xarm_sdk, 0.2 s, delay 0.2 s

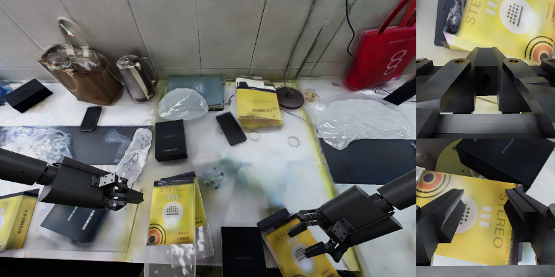R 264 -338 114, -40 53 -75, 80 60 0, 42. L 357 121 155, -5 -50 -86, -91 -33 25, 0. Camera 288 -99 635, 49 4 -87, 4 -100 -3
right.set_servo_cartesian([264.1, -337.8, 113.6, -179.9, -41.6, 126.6])
right.set_gripper_position(464)
left.set_servo_cartesian([356.5, 121.2, 154.9, 164.1, -26.3, -62.8])
left.set_gripper_position(0)

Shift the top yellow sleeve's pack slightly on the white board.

right.set_servo_cartesian([264.4, -337.8, 93.3, -180.1, -41.6, 126.7])
right.set_gripper_position(490)
left.set_servo_cartesian([356.7, 121.1, 154.8, 164.1, -26.3, -62.8])
